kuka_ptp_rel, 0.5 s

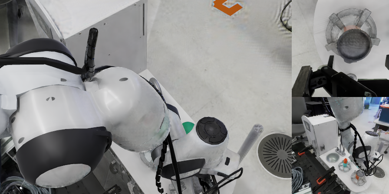R joints -15 62 -1 -97 1 163 -6, 601 -170 109, 4 -1 -100, 19 98 0, 87. Camera 290 -349 1124, 29 43 -86, 83 -56 0

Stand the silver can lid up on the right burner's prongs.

PTP_REL {A1 4.74, A2 -11.02, A3 -0.21, A4 -7.97, A5 -0.04, A6 -3.44, A7 0.90}
GRIP(88.1)
